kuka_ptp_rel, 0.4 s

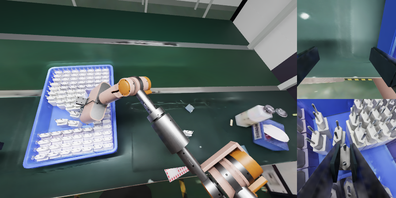R joints 155 -106 -122 -32 54 68 -52, 581 126 77, 14 64 -75, 98 -22 0, 13. L joints -115 -86 102 -111 -13 131 -19, 458 405 97, 3 -3 -100, 2 -100 3, 78. Camera 346 -63 572, 47 -17 -86, -13 -98 13

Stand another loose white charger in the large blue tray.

R: PTP_REL {A1 -0.16, A2 0.15, A3 -1.80, A4 0.82, A5 1.72, A6 -1.33, A7 -0.47}
R: GRIP(0.0)
